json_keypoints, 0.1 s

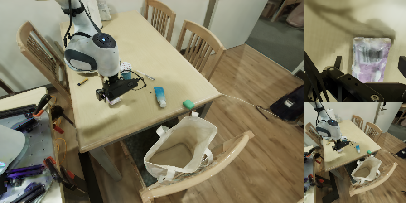R 426 110 29, -5 20 -98, -98 -21 0, 88. Camera 355 -420 605, 31 55 -78, 87 -49 1
{"arm": {"points": [431.8, 85.5, 146.5, 478.8, 121.3, 29.1, 373.6, 98.9, 29.4]}}

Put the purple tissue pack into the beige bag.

{"arm": {"points": [432.0, 85.7, 146.6, 477.0, 120.8, 29.1, 375.9, 99.4, 29.4]}}
